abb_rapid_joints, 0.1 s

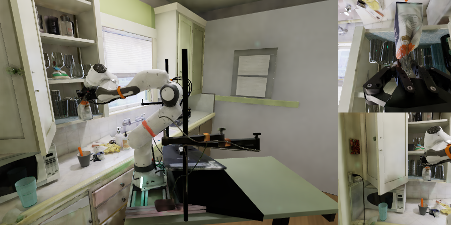R joints -17 -52 -3 -146 -42 141 50, 406 -218 545, 55 -62 -56, 74 67 -1, 33. Camera -94 1001 715, -7 -97 -23, -100 8 0
MoveAbsJ [-16.7,-51.9,-3.5,-146.2,-41.9,140.7,49.6], vmax, fine, tool0;
g_MoveTo 33.1;

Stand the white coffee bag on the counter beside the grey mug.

MoveAbsJ [-20.2,-50.7,1.9,-149.7,-43.1,141.0,58.1], vmax, fine, tool0;
g_MoveTo 0.0;
